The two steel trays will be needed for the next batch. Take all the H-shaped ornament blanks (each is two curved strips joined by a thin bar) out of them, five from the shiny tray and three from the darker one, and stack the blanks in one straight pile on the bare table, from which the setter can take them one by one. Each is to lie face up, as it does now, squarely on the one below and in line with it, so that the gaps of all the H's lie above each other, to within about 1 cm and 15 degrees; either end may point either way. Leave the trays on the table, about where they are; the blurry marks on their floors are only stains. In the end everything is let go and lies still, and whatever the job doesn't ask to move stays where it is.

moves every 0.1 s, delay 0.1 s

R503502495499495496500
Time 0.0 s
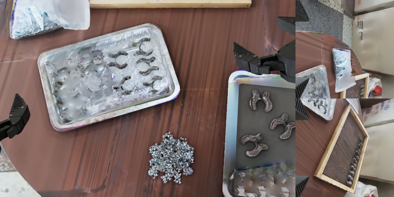C572 R551702355455558568585503553108e582692237 L419704320494559581599497510108e439699199

R505504489497490492500
R509507485496487489500
R509509484496485488500
R511510482496483486500
R511510481496483485500
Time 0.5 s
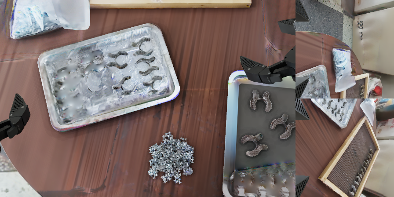C572 R553704349452569555571494570108e596686239 L419704320494559581599497510108e439699199

R512510480495482484500
R512511478494480484500
R513511478495480484500
R513511477495480484500
R513511477494480483500
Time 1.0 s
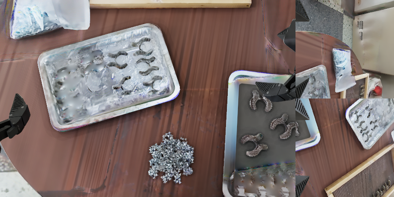C572 R558709338458584533540485590108e616670242 L419704320494559581599497510108e439699199

R514511478494480483500
R513511478495480483500
R514511478495480484500
R512510479495481485500
R513509480495482485500
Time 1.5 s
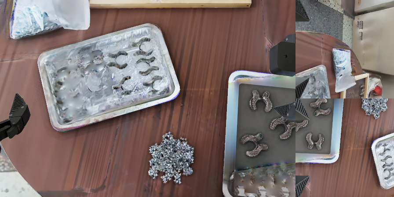C572 R564713327476596512502488599108e626653248 L419704320494559581599497510108e439699199

R511508481495483486500
R510508482496484487500
R509507484496486488500
R508506485496487489500
R504503492498492494500
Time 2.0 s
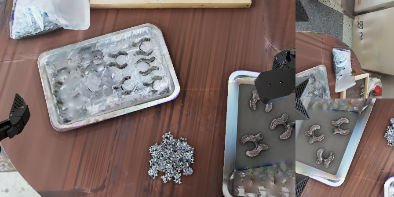C572 R570717319497600501472498596108e630641254 L419704320494559581599497510108e439699199

R501501498500497498500
hold
hold
hold
R496503492500500500460
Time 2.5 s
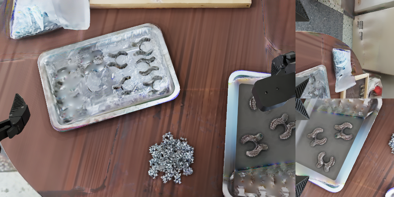C572 R570717318500600500468500595108e630638256 L419704320494559581599497510108e439699199

R492506485500499500460
R487511478499499501460
R486514475499499501464
R486516474499499500480
R487517475499499500489
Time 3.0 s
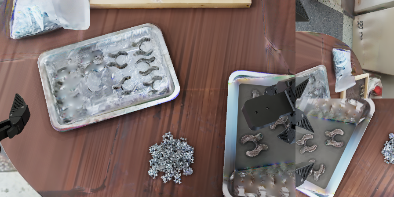C572 R565722309500600500467500594060e630640255 L419704320494559581599497510108e439699199

R489519481
R492523486
R495520492
R498516498
R500510501
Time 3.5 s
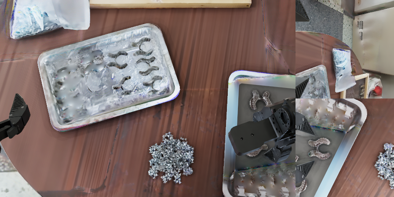C572 R562731302500600500466500594053e629644254 L419704320494559581599497510108e439699199

R500507501
R500503501
hold
hold
hold
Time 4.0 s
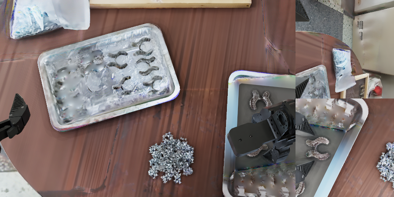C572 R562734302500600499466501594053e628645254 L419704320494559581599497510108e439699199

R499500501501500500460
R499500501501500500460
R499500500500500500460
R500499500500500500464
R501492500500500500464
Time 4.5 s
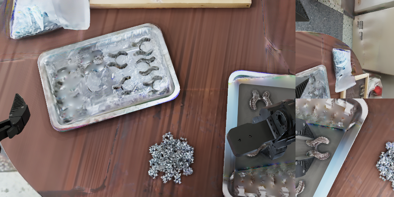C572 R561734302500600500466500594037e628646254 L419704320494559581599497510108e439699199

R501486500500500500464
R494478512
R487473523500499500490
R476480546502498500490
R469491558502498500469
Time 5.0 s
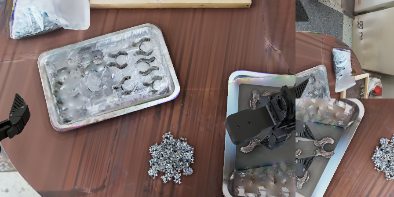C572 R559726307501600498465502594022e626646258 L419704320494559581599497510108e439699199

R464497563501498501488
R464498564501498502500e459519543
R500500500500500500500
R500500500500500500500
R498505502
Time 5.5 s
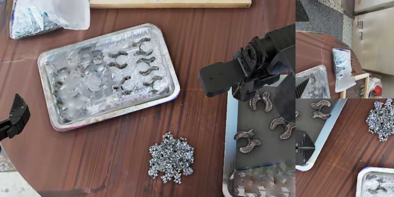C572 R549725326500600499463501593000e614657271 L419704320494559581599497510108e439699199

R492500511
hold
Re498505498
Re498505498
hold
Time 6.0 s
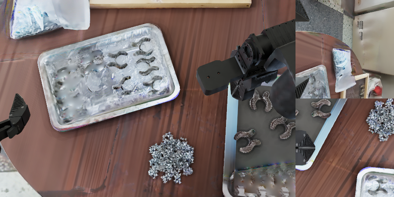C572 R547725328500600498463502593000e612658271 L419704320494559581599497510108e439699199

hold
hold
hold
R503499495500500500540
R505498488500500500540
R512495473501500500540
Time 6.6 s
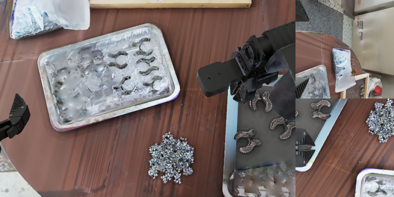C572 R548725326500600498463501593016e614657270 L419704320494559581599497510108e439699199

R517493462501499500533e530466484
R521493455500499499521e532456484
R523492456501499498512
R516495467500499499505
R511497478
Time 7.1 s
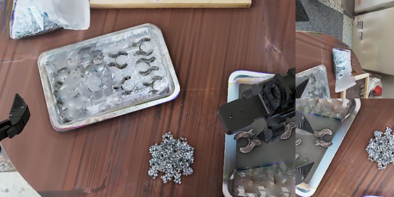C572 R556722309499600500462499593058e625642263 L419704320494559581599497510108e439699199

R505499490
R502499496
hold
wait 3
R501508499500500500493
R501516499500500500493
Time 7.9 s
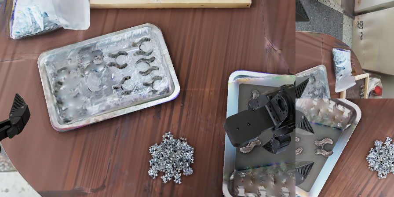C572 R558721305500600500462500592058e628636262 L419704320494559581599497510108e439699199

R501524498500500500495
R500526498
R500522497
R499517497
R499512499
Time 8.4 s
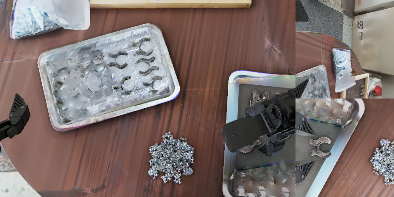C572 R558731305500600501462499593053e627641261 L419704320494559581599497510108e439699199

R499509499
R499505500
hold
hold
hold
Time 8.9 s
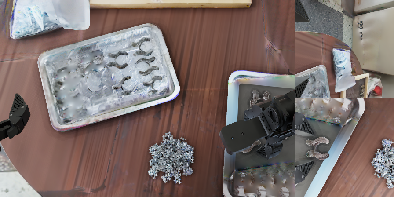C572 R558734304500600500462500593053e626644260 L419704320494559581599497510108e439699199

hold
R500500500500499500460
R500500500500499500460
R501500500500500500460
R500500500500500500464
R501500500500500500464
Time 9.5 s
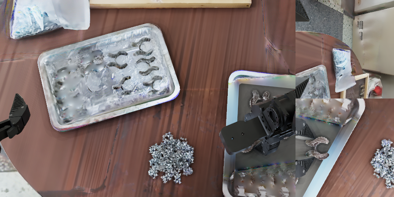C572 R558734304500600501461499592037e626643260 L419704320494559581599497510108e439699199

R500501500500500500464
R500500500
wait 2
R500494500
R500487500
R495477511
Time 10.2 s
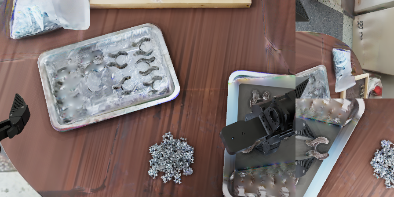C572 R558733304500600500461500592037e626644261 L419704320494559581599497510108e439699199

R490471521
R479480542
R473491555
R468498560
R468498562
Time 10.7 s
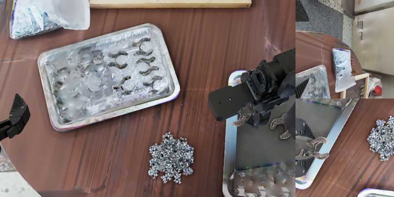C572 R551726320501600499461501592037e618652268 L419704320494559581599497510108e439699199

R468498560
R469498560e457503540
R473498553e462494537
R478496549
R484497533
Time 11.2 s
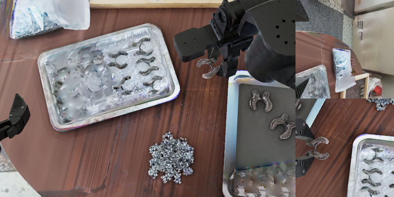C572 R537726347500600500461500592037e599659284 L419704320494559581599497510108e439699199

R489497521
R495498510e493492509
R498499504e498493506
R501498502
hold
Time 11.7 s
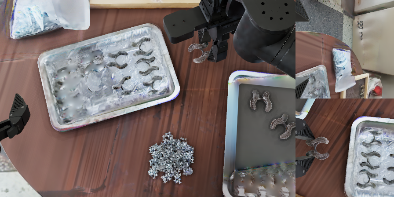C572 R533726354500600500461500592037e592657289 L419704320494559581599497510108e439699199

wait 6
R501512500
R501524500
R502525497
R501517497
R500510499e499497503
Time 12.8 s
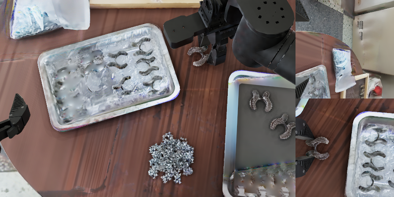C572 R533732355500600501462499592037e591659289 L419704320494559581599497510108e439699199

R499509498e499495503
R502504501
R502501501
hold
hold
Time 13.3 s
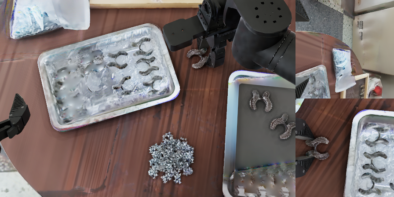C572 R533735355500600501461499592037e591658289 L419704320494559581599497510108e439699199

hold
R501501500499500500516
R500501500499500500516
R500501499500500499515
R498499499500500500507
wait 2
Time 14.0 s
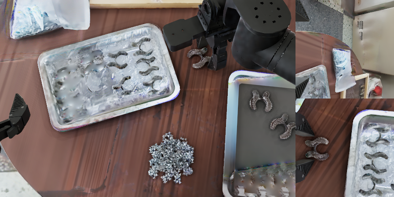C572 R533735355500600500461500592052e591658289 L419704320494559581599497510108e439699199

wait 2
R500493500
R500485500
R508471495501497500500
R517461488501494500500
R534472474501492500500
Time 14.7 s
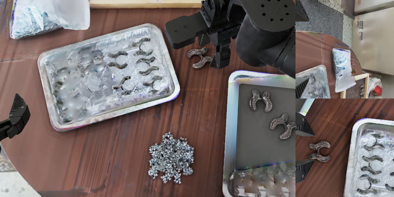C572 R535727352500600500459500591052e596654288 L419704320494559581599497510108e439699199

R545487462501491500500e555471471
R554500453499491499500e557466463
R554501453499490498500
R554502452500491499500
R554502452500491499500
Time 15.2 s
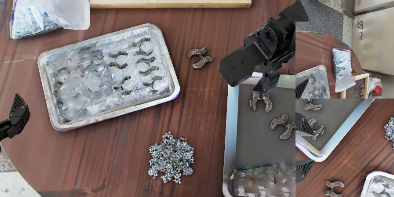C572 R556721333499600501444499583052e619639274 L419704320494559581599497510108e439699199

R551501456499492498500
R545501459499492498500
R532502471499495498500
R522502480498497499500
R509502490
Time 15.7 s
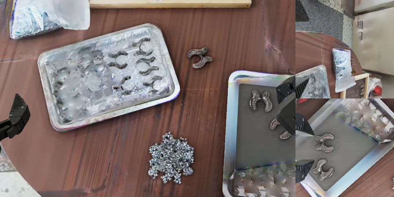C572 R576721316500600501434499575052e631616258 L419704320494559581599497510108e439699199

R505501496
R501501498
R501501498
R501501498
R501501498
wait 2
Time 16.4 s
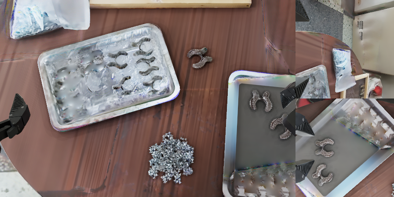C572 R578722314500600500433500575052e631615257 L419704320494559581599497510108e439699199

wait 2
R499507500
R499515500
R500522499
R501524500
R500520500
R500516500
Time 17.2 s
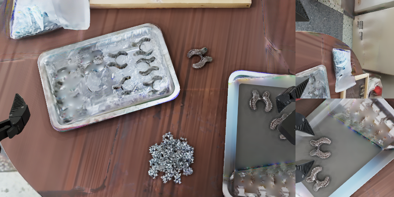C572 R578730314499600500433500574052e631619259 L419704320494559581599497510108e439699199

R501511500
R501509500
R501505501
R500502501
hold
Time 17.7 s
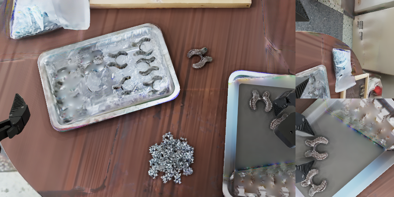C572 R578734314499600500433500574052e630621260 L419704320494559581599497510108e439699199

hold
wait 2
R501500501501500499460
R501500501500500499460
R499500499500500500460
R499500500500500500463
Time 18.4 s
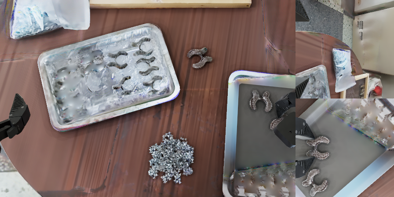C572 R578734314500600500433500575038e630621260 L419704320494559581599497510108e439699199

R500493500500500500463
R501487500500500500463
R492477511501502500490
R483471521501505500490
R467479538502507501490
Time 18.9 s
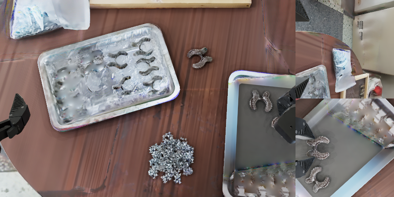C572 R577728315501600499435501576038e629622261 L419704320494559581599497510108e439699199

R458491548501508501490
R451499551501509502490
R452499552502509502490
R453499551501509501490
R453499551501510501490
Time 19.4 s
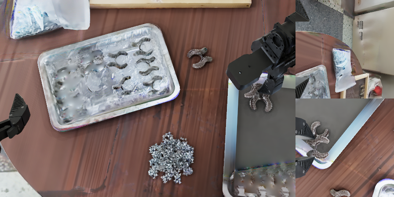C572 R557726338501600499448501585038e617642275 L419704320494559581599497510108e439699199

R457499546501509501490
R463498540501507501490
R475498529501505501490
R484498518501503500490
R494499509
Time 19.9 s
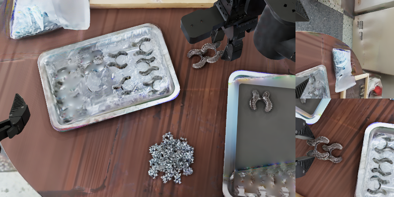C572 R540726356500600500458500591038e598653289 L419704320494559581599497510108e439699199

R497498503
R501498501
R501499501
R501499502
R500499502
R500499501
hold
